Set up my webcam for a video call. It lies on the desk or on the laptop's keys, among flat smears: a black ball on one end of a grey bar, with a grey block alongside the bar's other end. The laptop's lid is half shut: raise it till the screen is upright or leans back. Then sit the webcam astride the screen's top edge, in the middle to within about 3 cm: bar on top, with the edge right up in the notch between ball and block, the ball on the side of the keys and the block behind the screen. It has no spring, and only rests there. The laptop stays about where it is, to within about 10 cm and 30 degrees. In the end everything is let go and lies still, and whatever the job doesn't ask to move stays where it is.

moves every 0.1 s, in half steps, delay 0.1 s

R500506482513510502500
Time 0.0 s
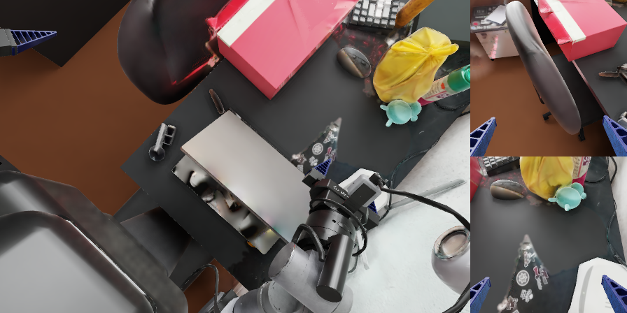C586 R570668256548559565581498442104e501662171 L417637329574558535543500410103e341597244

R501510465527518504500
R499516451530522508500e430494420
R500514449528522507500e437484414
R491510449527518504493
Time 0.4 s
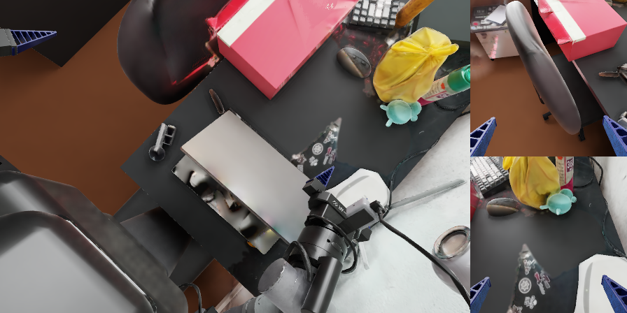C586 R570669249555548568573513433104e491662163 L417637329574558535543500410103e341597244

R486504445530520508493
R485500438531520510489e430460424
R486496436530518508492e443450415
R477496438528516507488
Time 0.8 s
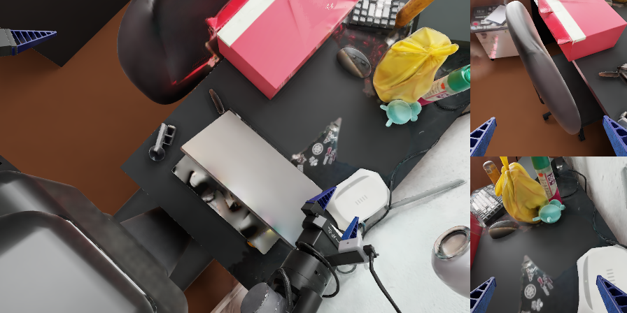C586 R568669237563533570561534429090e474653147 L417637329574558535543500410103e341597244

R473494436531516510492
R469492434532516513488e451424426
R468494433530516512491e466416422
R476502462514508507495
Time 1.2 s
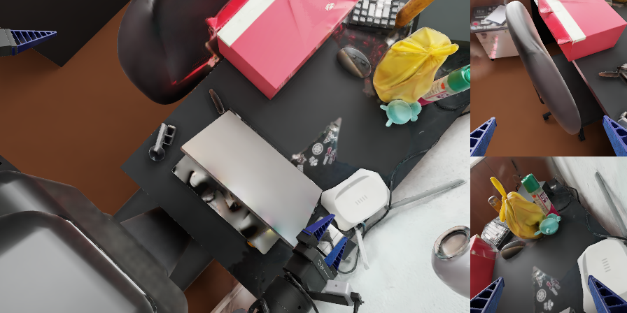C586 R563666225569522569551553432077e464642134 L417637329574558535543500410103e341597244

R473504465515506510490
R462492453528508511491
R472504462515506510495
R465506466515506511489
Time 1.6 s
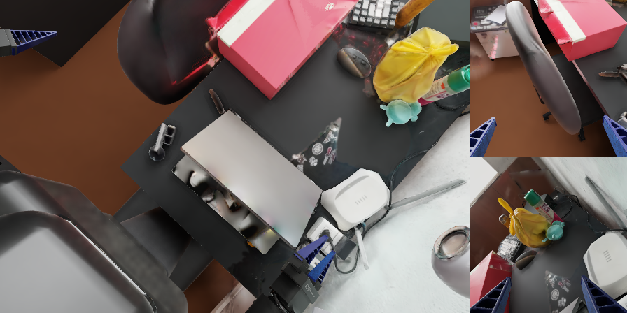C586 R557665217572516568543566439065e462628123 L417637329574558535543500410103e341597244

R454496458528508516489
R465508470516504512494
R463514476516504512487
R448508469527506517488
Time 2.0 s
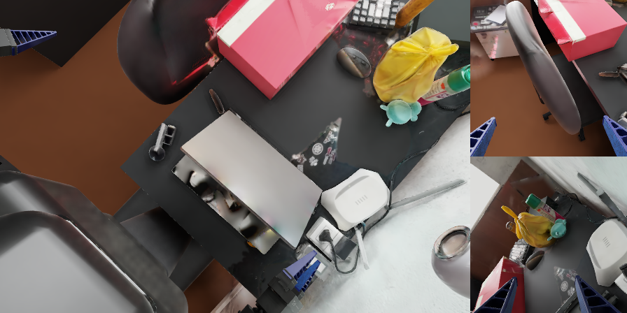C586 R550664210574512567535578448052e465617117 L417637329574558535543500410103e341597244

R433528473526504524481
R431534482526502525486
R457524493513500515493
R463530504509498518484
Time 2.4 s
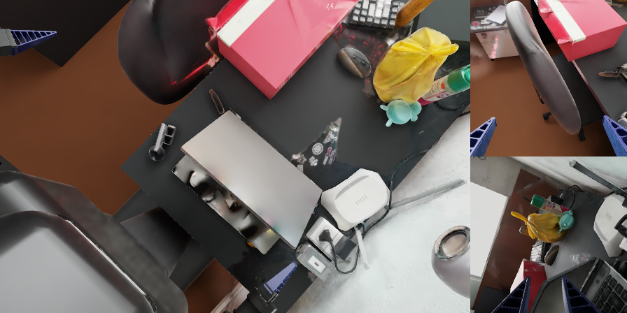C586 R539668206574510566521590463030e468612113 L417637329574558535543500410103e341597244

R458534513514498522485
R464530511511498519492
R473526514507498517489
R479526516505496518490
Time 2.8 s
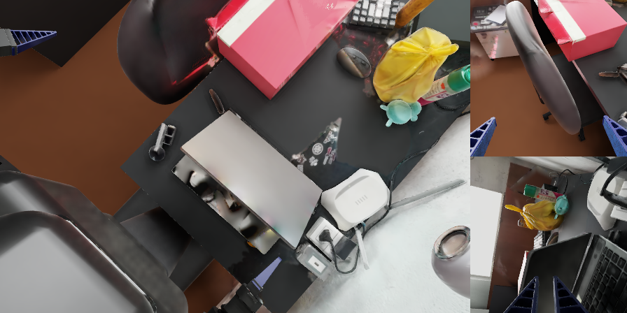C586 R532674207572515568509595470012e469613113 L417637329574558535543500410103e341597244

R481522516503496517500
R485516513503498512500
R488512512504498511500
R493512510501498512496
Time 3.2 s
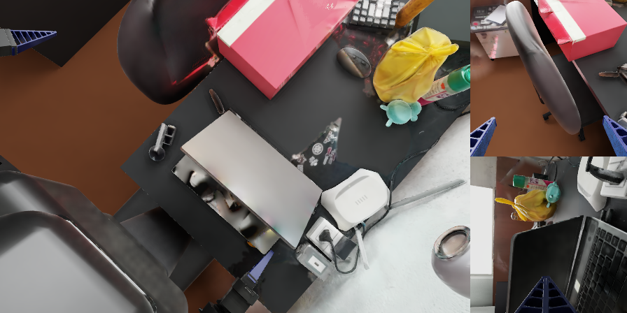C586 R528678210569520570499596473001e470614113 L417637329574558535543500410103e341597244

R497510510500496513500
R500504509501496512500
R498504508499498511500
R497506510498498513500
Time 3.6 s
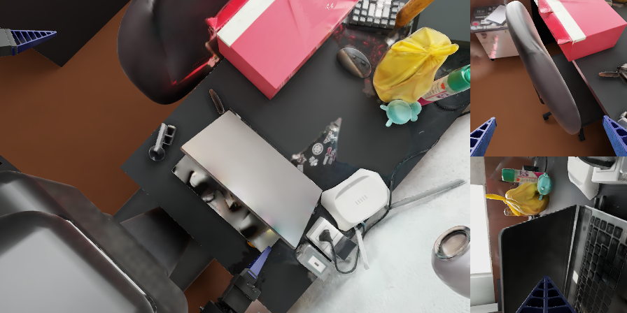C586 R527680212565526571491596473000e471614113 L417637329574558535543500410103e341597244

R500506509499498511500
R503502504
hold
hold
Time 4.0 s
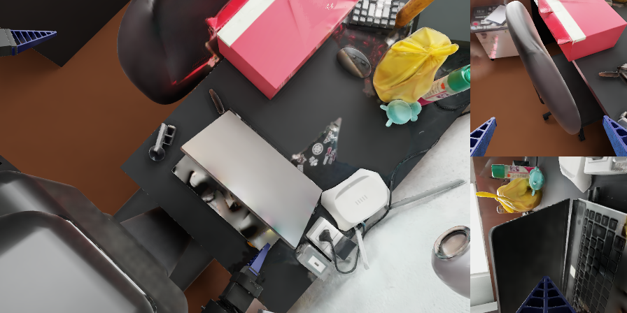C586 R527681213563531572485595472000e471615113 L417637329574558535543500410103e341597244

hold
R503498526502496496500
R505498554503490495500
R510492562505488494500
R516484559508490493500
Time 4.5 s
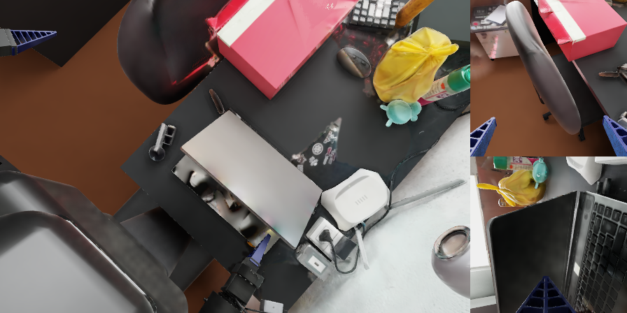C586 R528681220560528575489596473000e471619115 L417637329574558535543500410103e341597244

R524468547510496494500
R529458536513502495500
R534454536515504496500
R538450540518504495500
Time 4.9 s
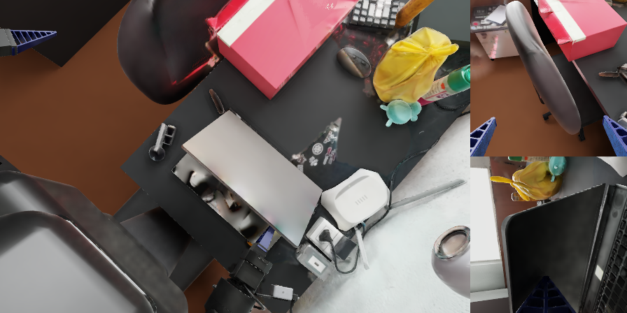C586 R532676229559521578492598480000e472626118 L417637329574558535543500410103e341597244

R539452543518504495500
R541454544516504494500
R543460545516504494500
R543462545516504494500
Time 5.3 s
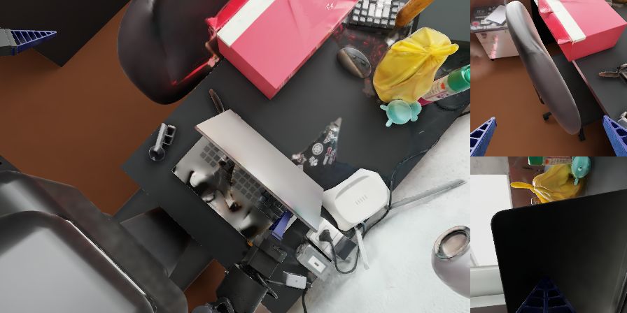C586 R539668238561511579494599490000e472635124 L417637329574558535543500410103e341597244

R543470545516504494500
R543474545516504494500
R543480545515504496500
R542484542515504496500
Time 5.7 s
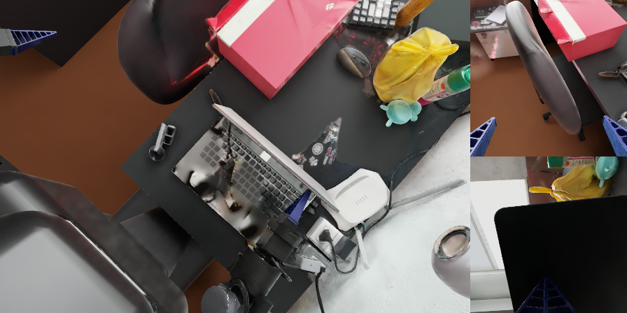C586 R548663247563501578496600501000e476645132 L417637329574558535543500410103e341597244

R538490540512504497500
R535494539512502497500
R531496533511502496500e547526527
R526500530508500497500
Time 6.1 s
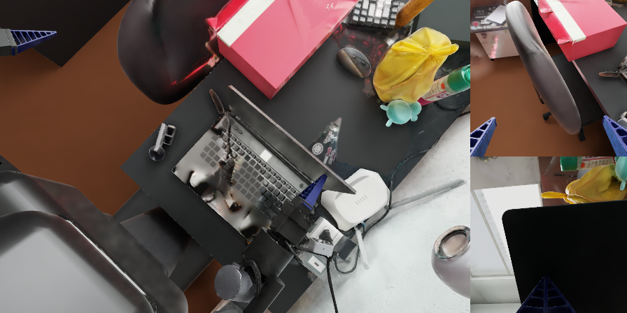C586 R555661255565493576499599511000e483652140 L417637329574558535543500410103e341597244

R520502527508500497500
R517504524506500496500
R513504519505500498500
R511504519
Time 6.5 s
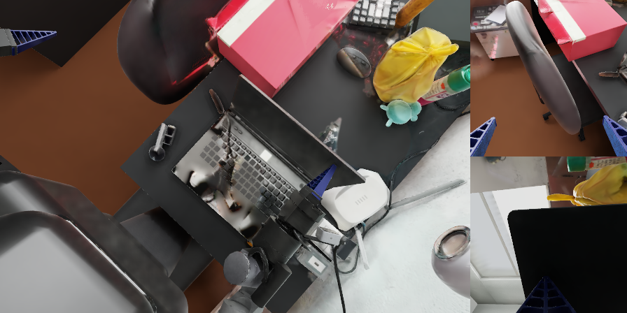C586 R560661260565487575500599516000e490655143 L417637329574558535543500410103e341597244

R491498496
R476494475
R474496472
R483498485
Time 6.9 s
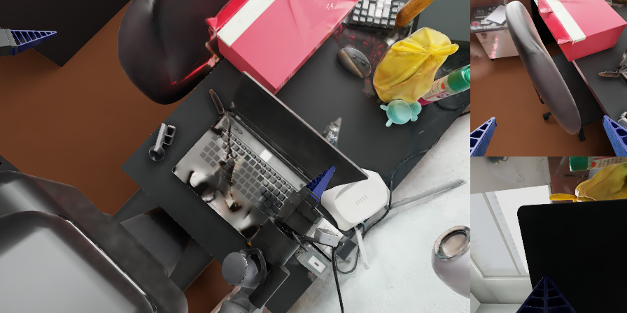C586 R558661258565486575501598517000e490655142 L417637329574558535543500410103e341597244

R485500489500500500540
R485498486500500500540
R485500486500500500540
R488498488500500500531
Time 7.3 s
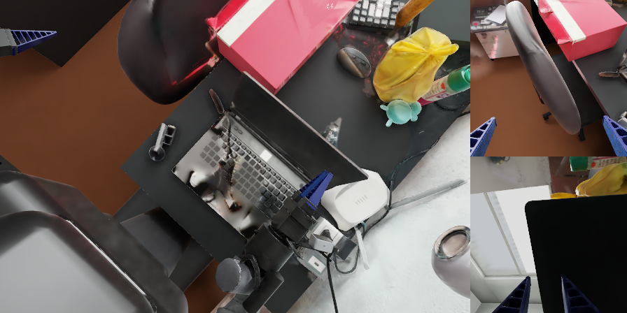C586 R555660255565486575501598518044e489652139 L417637329574558535543500410103e341597244

R489500490500498500518
R489500490500498500507
R488500492
R490498493
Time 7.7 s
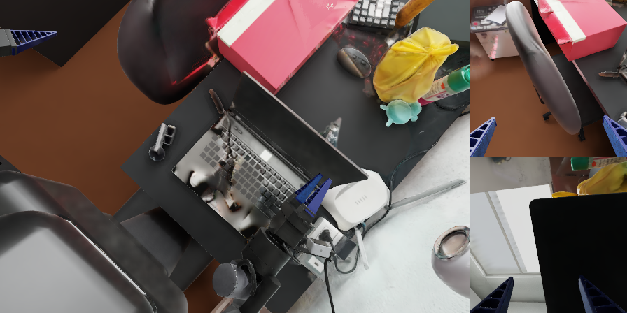C586 R554660253565486575501598518061e488651137 L417637329574558535543500410103e341597244

R492500494
R495500496
R496502498
hold
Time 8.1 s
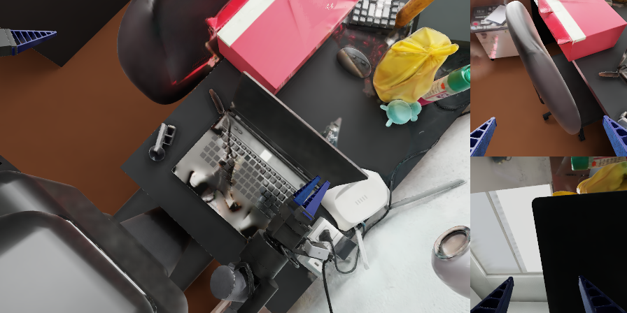C586 R553659252565486575501598518061e488650136 L417637329574558535543500410103e341597245

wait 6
L502502501e501498503
L508506502501504503500e498496513
L517512501501510507500e499490526
L524516505502514510500e499486539
L532520507503516512500e499482548
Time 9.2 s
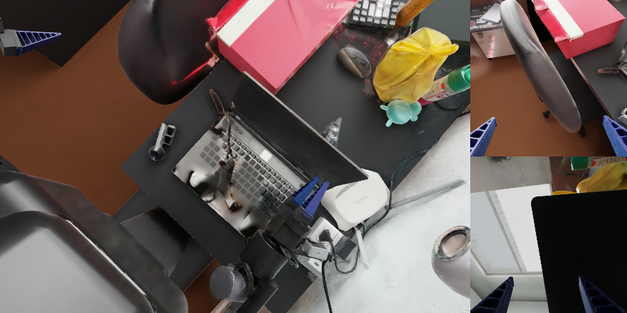C586 R553660252565486575501598518061e488650135 L420639329573560532539502408103e341595249

L539526506505520513500e503478559
L547530503506526516500e507474568
L551536500507528519500e512472577
L556540498508530520500e520468583
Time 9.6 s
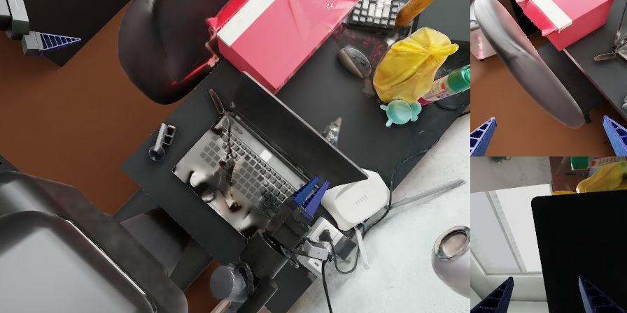C586 R553660252565486575501598518061e488650135 L428645330570567523523509403103e342590261

L559544493508534521500e528466589
L561548485508540524500e539464594
L561552483511542523500e550464595
L561556478511544523500e560464593
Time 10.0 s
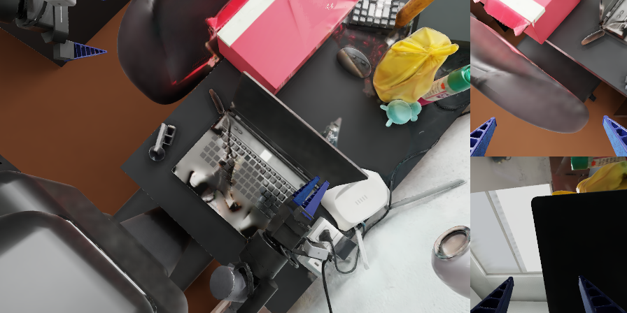C586 R553660252565486575501598518061e488650135 L441654328563577510494518402103e349583280

L559558473513546524500e570466589
L558558468514548522500e581466585
L552560461514550522500e591468579
L546564455514552522500e599472572
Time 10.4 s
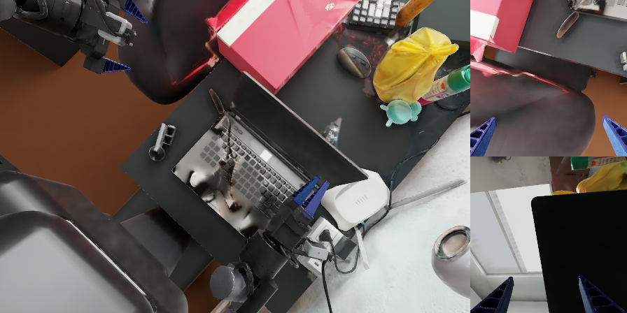C586 R553660252565486575501598518061e488650135 L454668321548588497453523415103e368575300

L544564450512554521500e608478562
L535562450513554519500e613478552
L526560450514554518500e614480539
L519560447511554519500e617486529
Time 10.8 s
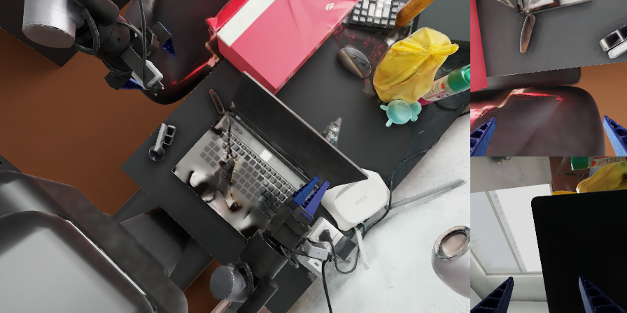C586 R553660252565486575501598518061e488650135 L462679312534593490424522439103e388571311

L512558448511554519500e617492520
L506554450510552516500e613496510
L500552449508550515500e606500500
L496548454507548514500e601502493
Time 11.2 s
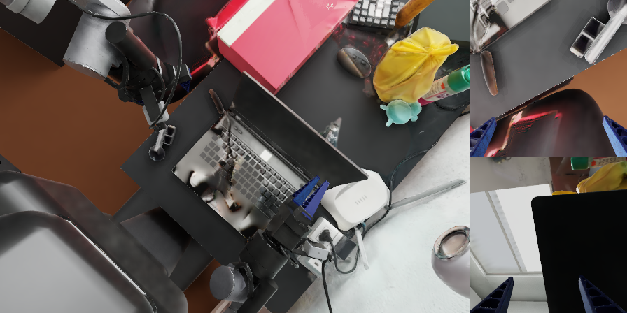C586 R553660252565486575501598518061e488650135 L464691301518598487404514475103e411570315

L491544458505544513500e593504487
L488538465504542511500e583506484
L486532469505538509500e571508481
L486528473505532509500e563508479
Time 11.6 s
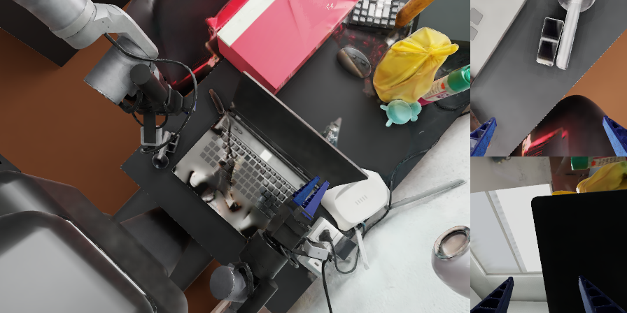C586 R553660252565486575501598518061e488650135 L462700292505599487400506508103e430571312

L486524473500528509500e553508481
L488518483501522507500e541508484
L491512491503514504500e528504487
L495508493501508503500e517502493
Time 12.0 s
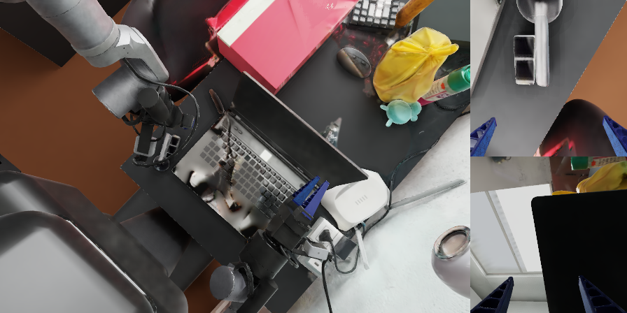C586 R553660252565486575501598518061e488650135 L460704288498599489403501526103e440572309

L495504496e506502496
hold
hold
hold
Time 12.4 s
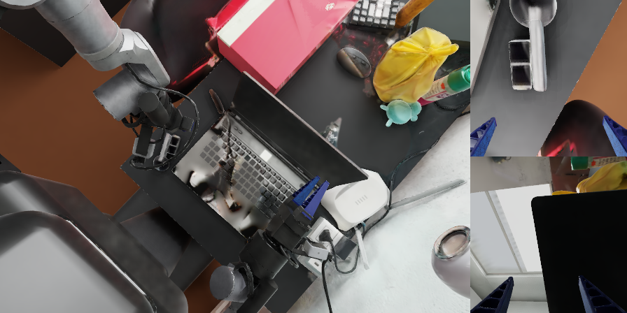C586 R553660252565486575501598518061e488650135 L459705287496599489404500528103e442573308

hold
L505502489498500499467
L510502478498500499467
L514502471498500499480
L510504474e492520512
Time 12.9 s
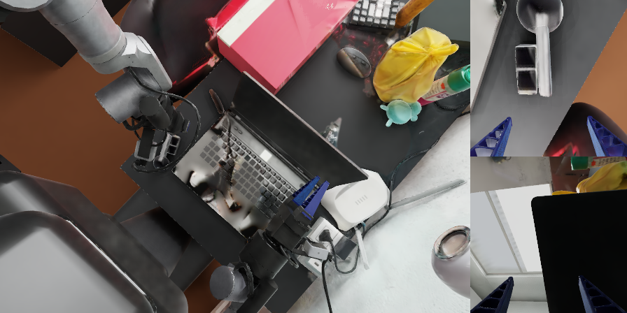C586 R553660252565486575501598518061e488650135 L460705285497599488404500528073e443574308

L508510479e487530518
L507514481
L507516486
L504514487
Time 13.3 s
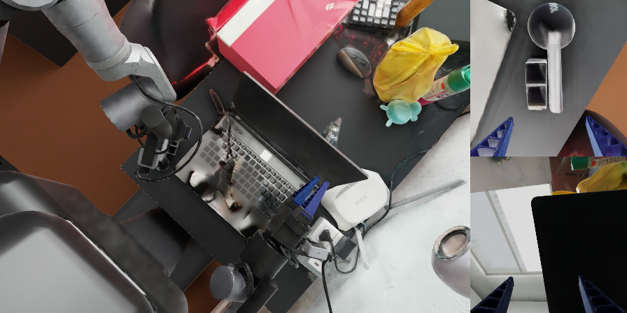C586 R553660252565486575501598518061e488650135 L462708281497599488404500528071e442579310

L504510491e485524513
L503510495e481528517
L503512495
L502512496
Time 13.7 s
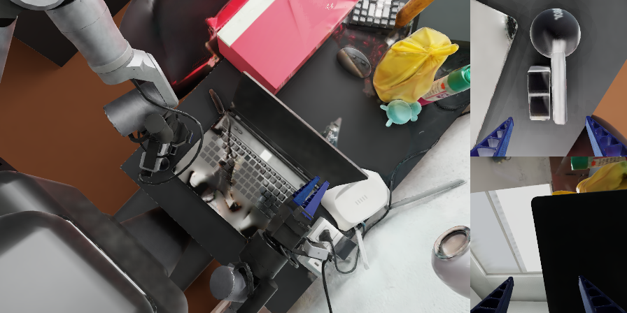C586 R553660252565486575501598518061e488650135 L462710279496599488404500528071e441584312

L502512496
L502512496e487522509
L503508499e484522510
L503508499
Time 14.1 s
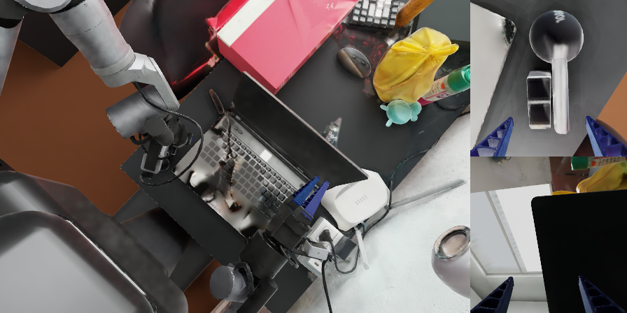C586 R553660252565486575501598518061e488650135 L462713278496599488404500528071e440587312

L503506499
L501506498
L503506499
L503506499e488516507
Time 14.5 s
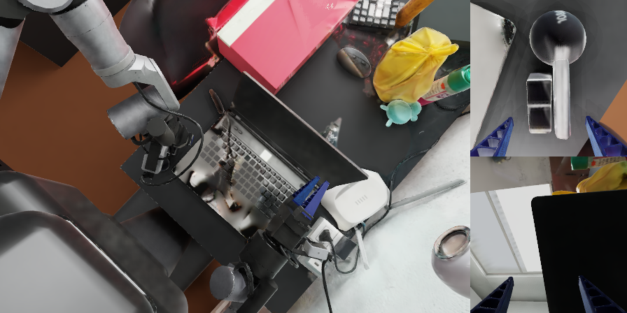C586 R553660252565486575501598518061e488650135 L462714278496599488404500528071e439589313

L503506499e485516508
L501506498
L503504499
L503504499
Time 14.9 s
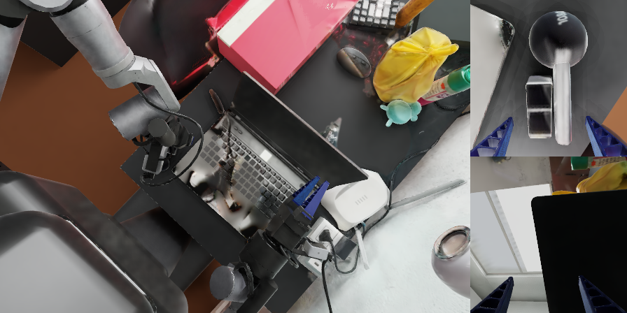C586 R553660252565486575501598518061e488650135 L462715278496599488404500528071e438592314

L503506499
L500506500
L500506500
L501506498e488512506
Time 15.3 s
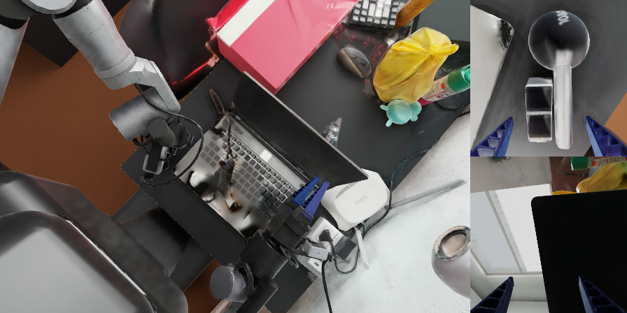C586 R553660252565486575501598518061e488650135 L462716278496599488404500528071e438593314

L503506499e488514506
L503502499498498499460
L502500501498498499460
L502500501500500500460
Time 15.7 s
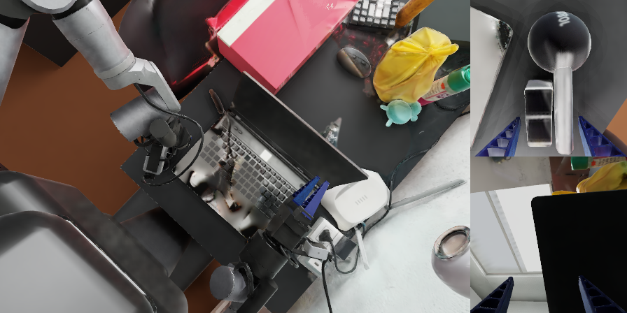C586 R553660252565486575501598518061e488650135 L462717278496599487404500528047e437595314

L502500501500500500463
L502500501500500500465
L502500501500500500465
L502498501500500500465
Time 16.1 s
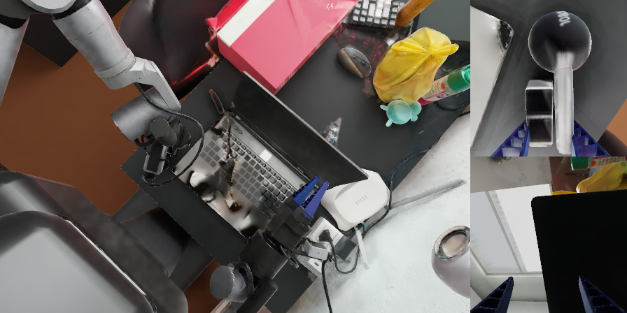C586 R553660252565486575501598518061e488650135 L462717277496599487404500528036e437595314

hold
hold
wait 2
L505480504500494500490
L509458509500490500490
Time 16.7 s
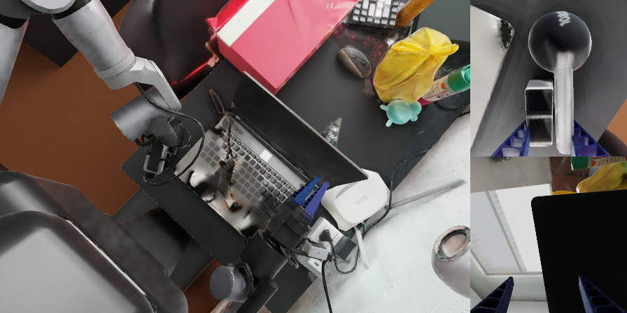C586 R553660252565486575501598518061e488650135 L462717278496599487404500527036e437594315

L514460509498480499490
L512472508497472501490
L511476510499468502490
L515474514500466500490
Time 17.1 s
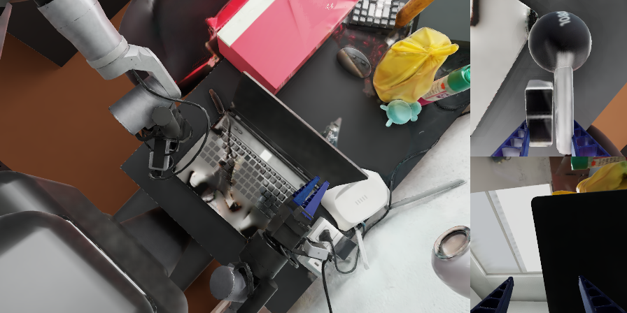C586 R553660252565486575501598518061e488650135 L464710280498599485401499510036e434589315

L517474515497466501490
L519474516496466503490
L524472520499464502490
L525470523499464502490e478494505
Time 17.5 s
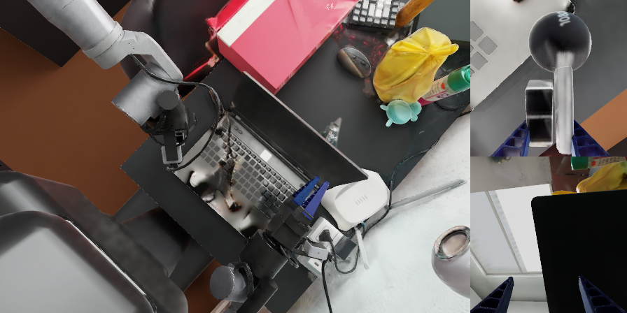C586 R553660252565486575501598518061e488650135 L467705283500599483401497484036e430586316

L524468525499464502490e478496505
L526470525497462501490
L526468525496464503490
L528466529498464504490
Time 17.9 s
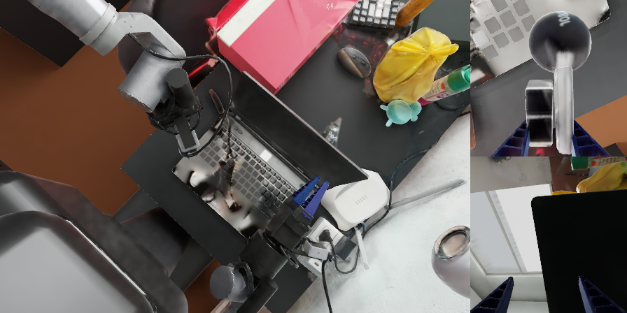C586 R553660252565486575501598518061e488650135 L472698287503598482409495458036e427584317

L530464530498464504490
L528464529498464504490
L529462532496464503490
L528458529496464503490
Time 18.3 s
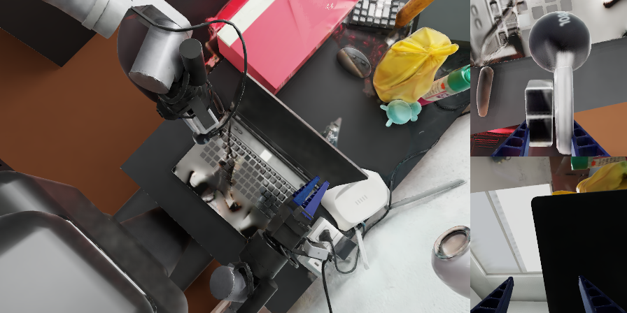C586 R553660252565486575501598518061e488650135 L477690293504598480426490433036e426581317

L527456531498462504490
L526456528496464505490
L524456529495466506490
L523456526495464506490
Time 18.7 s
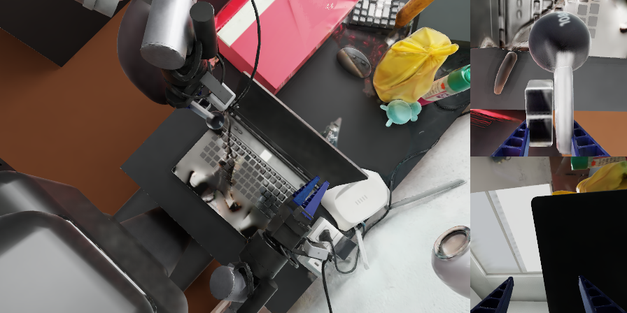C586 R553660252565486575501598518061e488650135 L482681299505597478448484416036e425578316

L517462519496466509490
L513470515495468511490
L507484508497482507490
L505494504
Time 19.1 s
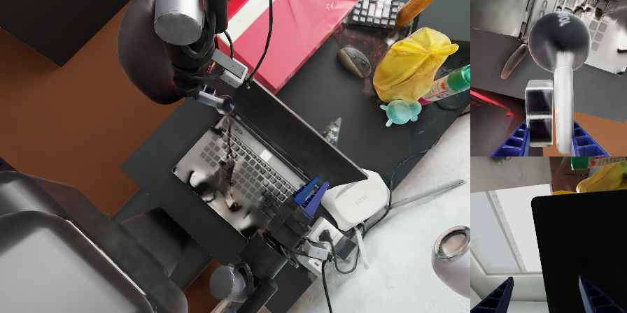C586 R553660252565486575501598518061e488650135 L484676302504597476467479408036e427577315

hold
hold
hold
R496498505499500497500e499502502
R483496516494496488500e503504504
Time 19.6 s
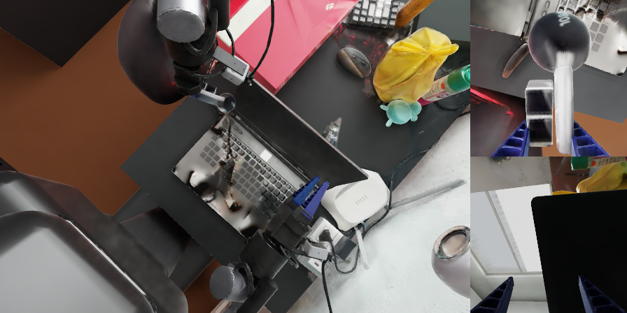C586 R552660252565486575501598517061e488650136 L485676302504597476468478408036e427577315

R466492535488488479500e507506508
R449488551481482466500e515508510
R434486559477480456500e521510512
R420486566475476446500e524510516
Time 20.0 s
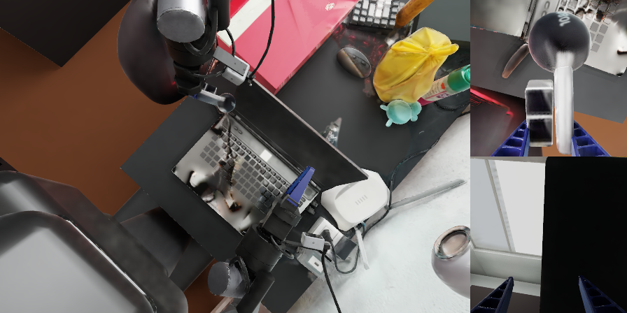C586 R544658260554483582520598507062e490651137 L485675302504597476468478408036e427577315

R407490569473474436500e527512517
R399496567471474426500e533512520
R392504564472472420500e534512523
R393508557473472412500e535510524
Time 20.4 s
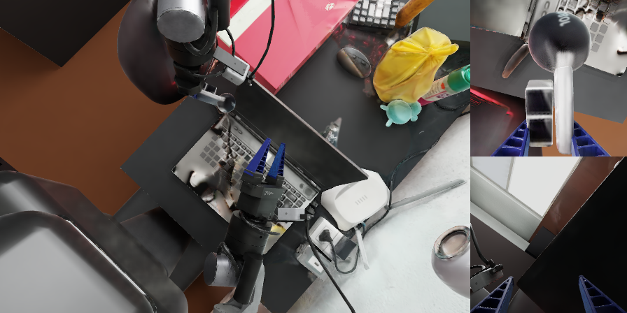C586 R521658275524482595572569495062e497654141 L485675302504597476468478408036e427577315

R399516549477474405500e536510526
R405520541480476402500e536508526
R417528534484478399500e536506526
R429530528487480398500e537506529
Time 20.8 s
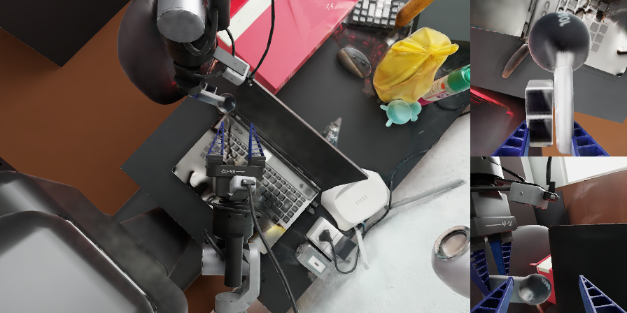C586 R504662283499489599599511502062e503655146 L485675302504597476468478408036e427577315

R442530523488482399500e535504528
R455526520494484402500e536502526
R467520518499484404500e536500526
R478520514498486411500e531500524
